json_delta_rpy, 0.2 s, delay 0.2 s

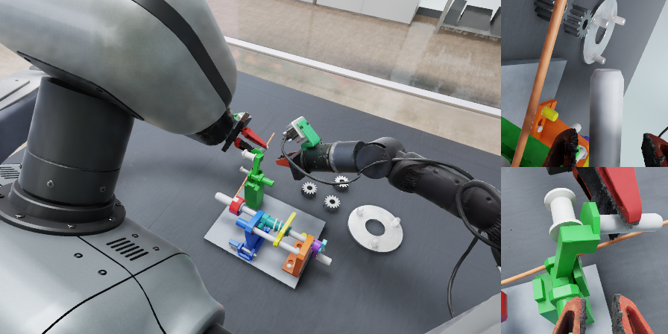R 442 -35 187, 10 81 -57, 96 -23 -16, 11. L 473 49 153, 11 -89 -44, 32 -39 86, 28. Camera 4 -197 696, 57 33 -76, 50 -87 0

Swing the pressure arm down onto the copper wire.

{"right": {"grip": 0.12}, "left": {"position": {"x": 0.2, "y": 0.4, "z": 0.3}, "grip": 0.00}}
